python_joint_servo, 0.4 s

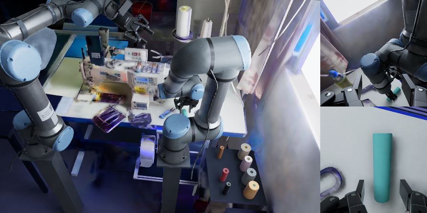R joints -77 -85 -152 -33 90 -178, 298 -397 173, -1 -1 -100, -18 98 0, 50. L joints -112 -86 -97 -78 29 102, 313 -188 635, -26 -84 -48, -83 45 -34, 55. Camera -722 -267 1242, 70 1 -71, 4 -100 2
right.servo_j([-1.347, -1.487, -2.655, -0.584, 1.568, -3.105])
right.gripper.move(0.050)
left.servo_j([-1.948, -1.505, -1.693, -1.361, 0.509, 1.776])
left.gripper.move(0.055)

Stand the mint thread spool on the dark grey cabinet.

right.servo_j([-1.346, -1.519, -2.666, -0.543, 1.568, -3.103])
right.gripper.move(0.049)
left.gripper.move(0.054)
